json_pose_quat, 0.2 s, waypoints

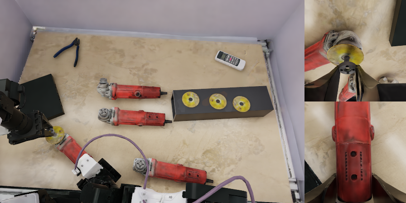R 111 153 31, 51 61 -61, 77 -64 0, 50. L 240 322 113, -2 -1 -100, 95 32 -2, 27. Camera 42 -24 822, 41 -1 -91, 3 -100 2
{"right": {"position": [0.111, 0.153, 0.031], "rotation": [0.188, -0.814, -0.378, -0.400], "gripper": 0.050}, "left": {"position": [0.240, 0.322, 0.113], "rotation": [0.005, -0.583, -0.813, 0.010], "gripper": 0.027}}

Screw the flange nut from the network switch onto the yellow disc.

{"right": {"position": [0.113, 0.152, 0.030], "rotation": [0.189, -0.812, -0.379, -0.401], "gripper": 0.009}, "left": {"position": [0.240, 0.318, 0.106], "rotation": [0.000, -0.576, -0.818, 0.001], "gripper": 0.001}}
